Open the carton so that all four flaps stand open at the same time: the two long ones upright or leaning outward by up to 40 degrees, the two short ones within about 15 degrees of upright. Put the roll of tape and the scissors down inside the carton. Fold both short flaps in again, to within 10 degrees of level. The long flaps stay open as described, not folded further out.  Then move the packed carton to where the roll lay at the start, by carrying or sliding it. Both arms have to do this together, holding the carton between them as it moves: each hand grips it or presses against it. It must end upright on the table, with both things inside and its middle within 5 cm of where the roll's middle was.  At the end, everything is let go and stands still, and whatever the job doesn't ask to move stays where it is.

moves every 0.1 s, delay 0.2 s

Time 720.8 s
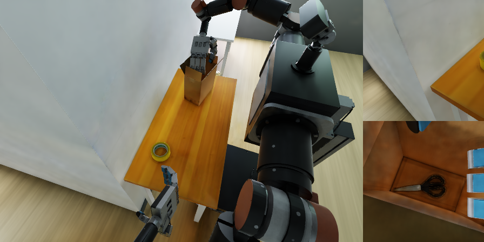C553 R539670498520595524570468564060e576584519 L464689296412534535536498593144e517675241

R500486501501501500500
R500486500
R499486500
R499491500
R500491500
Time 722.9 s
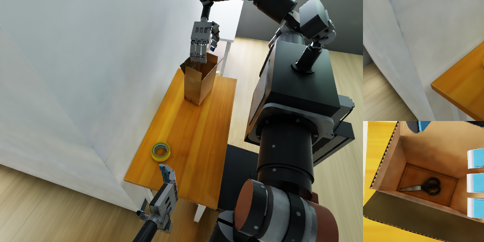C553 R538650498521594526571467562060e582572516 L462692299412539528529495596144e518676244

L496523540505478477500e509513536
L500523547505478473500e509511540
L504520554506479471500e510508543
L509517559507480470500e511506544
L513511562507481470500e512503544
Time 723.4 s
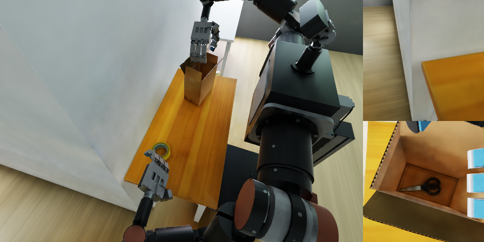C553 R538650498521594526571467562060e582572516 L460704319434575499482485597143e522682262

L516505563507484471500e511500543
L516499561506487474500e510497539
L515494555505489477500e509495534
L514492546505491481500e508495528
L511493534504494487500e507496521
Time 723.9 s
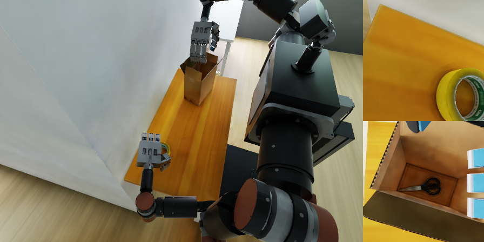C553 R538650498521594526571467562060e582572516 L467708352486599496445496583143e527682284

L506495519502497493500e503497512
L502498507e500499504
hold
hold
hold
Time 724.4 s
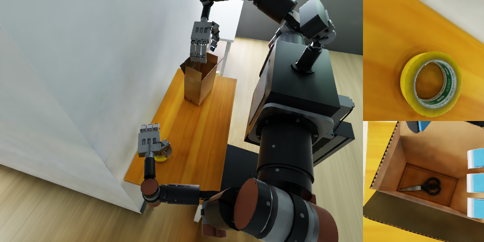C553 R538650498521594526571467562060e582572516 L471706365503600500438502579143e530681293

hold
L500506500
L501512500
L501513500
L501513500
L501508500
L500509500
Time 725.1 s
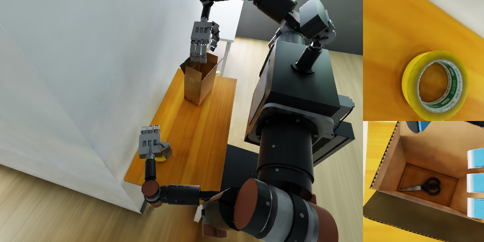C553 R538650498521594526571467562060e582572516 L471711365503600500438502579143e530681292

L500513500e498502493
L500513500e498502492
L501514499
L501510500
L500510500
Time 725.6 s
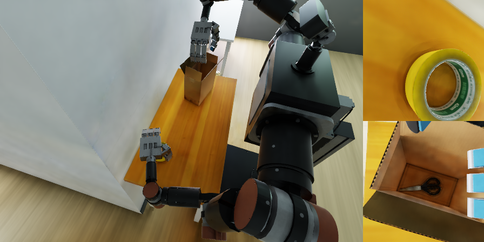C553 R538650498521594526571467562060e582572516 L471718365503600500438502579143e530682290

L500513500
L500508500
L500505500
L500505500
L500503500500500500460
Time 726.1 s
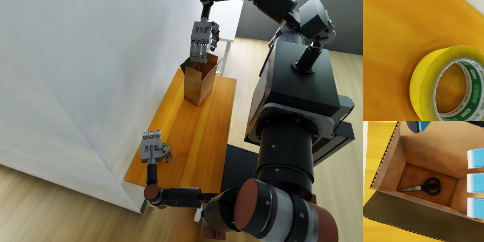C553 R538650498521594526571467562060e582572516 L471722365503600500438502579143e530682290

L500501500500500500460
L500500500500500500487
L500500500500500500482
hold
L500500500500500500506
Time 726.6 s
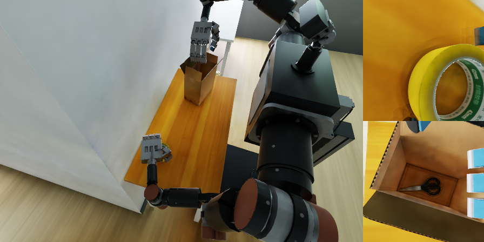C553 R538650498521594526571467562060e582572516 L471723365503600500438502579087e530682291

hold
hold
hold
L500494500
L500488500
L500493500
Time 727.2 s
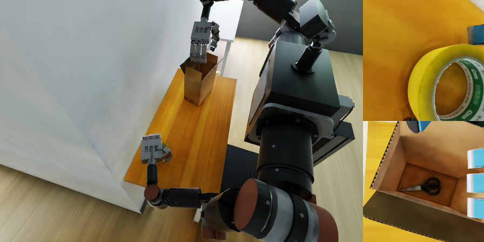C553 R538650498521594526571467562060e582572516 L471722365503600500438502578085e530682291

L500493500
L500488500
L500486500e498501494
L500486500e498501493
L500487500
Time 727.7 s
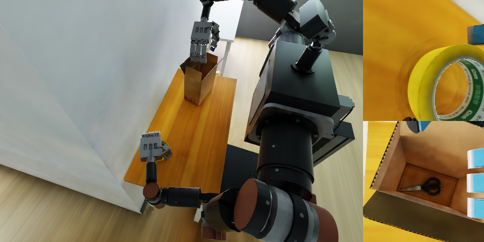C553 R538650498521594526571467562060e582572516 L471716365504600500438502578085e530682290

L500487500
L500491500
L500497500
hold
hold
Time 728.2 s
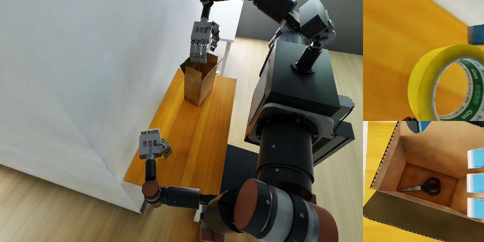C553 R538650498521594526571467562060e582572516 L471711365503600500438502578085e530682289

hold
L500497503501500499500e499500500
L502491511503499497500e499499501
L504482521506498495500e499498502
L508473530509498492500e499498503
L511465537511497489500e498497503
L515459541512497486500e498496503
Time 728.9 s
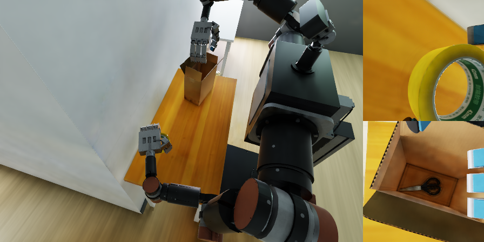C553 R538650498521594526571467562060e582572516 L473703374512599509436500577085e529681289

L521455543513499483500e497496504
L524453543513499480500e496495504
L527453541513499476500e496495503
L530454538512501474500e496495502
L531459534510502472500e495494502
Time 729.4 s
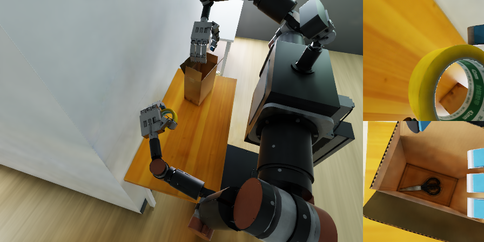C553 R538650498521594526571467562060e582572516 L482680395542585532433505574086e527679291

L528465530508501471500e495495502
L527473526505502470500e494495501
L525481523502502471500e493495501
L521490520500501473500e494495501
L518498517499501475500e494495500
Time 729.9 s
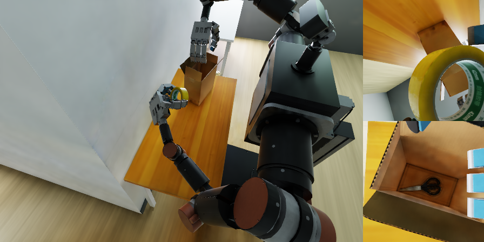C553 R538650498521594526571467562060e582572516 L497660412580541543444529577086e525676292

L516504515497500477500e494495500
L512507512496499480500e495496500
L510509508496500485500e496497500
L507508505497500490500e496497500
L504504503498500495500e498499500
